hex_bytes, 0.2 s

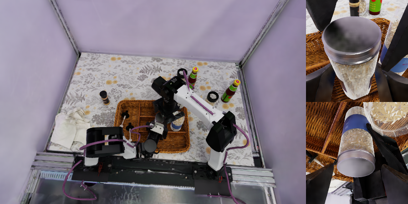R 57 830 376, 1 100 -1, 48 -1 -88, 78. L 55 895 376, 37 1 93, 93 1 -37, 59. Camera 990, 2 87 49, 100 -2 0

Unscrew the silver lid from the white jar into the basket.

7FF8027F37FD7FD8633D2800800800800800800C8C
